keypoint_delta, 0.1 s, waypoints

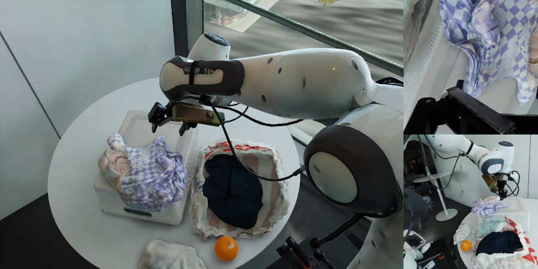R -109 695 607, -42 91 -8, -88 -42 -23, 88. Camera 969, 0 76 65, 100 0 0

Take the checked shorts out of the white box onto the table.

R495505505497500494498497495
